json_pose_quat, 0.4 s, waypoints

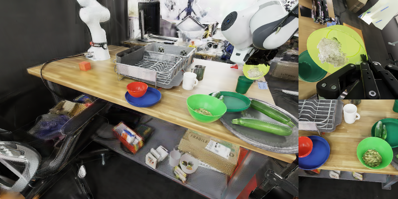R 508 -292 183, -18 -83 -52, -70 -26 66, 4. Camera 177 530 404, 73 -40 -55, -47 -88 2
{"arm": {"position": [0.508, -0.292, 0.183], "rotation": [0.474, 0.787, -0.378, 0.112], "gripper": 0.004}}

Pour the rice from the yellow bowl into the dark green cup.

{"arm": {"position": [0.519, -0.282, 0.180], "rotation": [0.544, 0.739, -0.371, 0.144], "gripper": 0.000}}
